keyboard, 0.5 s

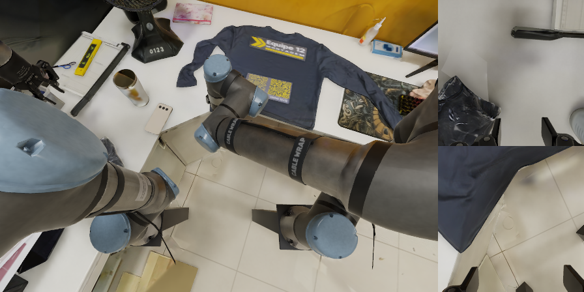R 9 692 362, 6 100 5, 71 0 -71, 87. L -561 520 353, 0 100 0, 36 0 93, 46. Camera 759, -1 95 31, 100 1 0

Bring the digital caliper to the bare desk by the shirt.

R> d138 r3 s11 i1 e11 l2
